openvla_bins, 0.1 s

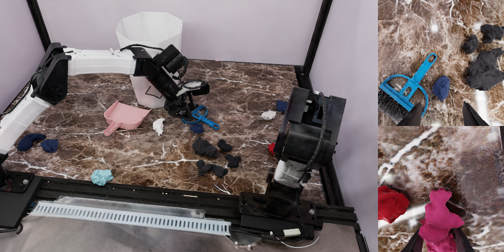R 306 111 967, 8 61 79, 89 31 -33, 39. L 4 -43 1044, 59 63 49, -12 68 -72, 49. Camera 767, 0 -72 -69

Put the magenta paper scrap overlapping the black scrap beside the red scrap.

128 128 128 128 128 128 141 131 133 133 128 128 128 165
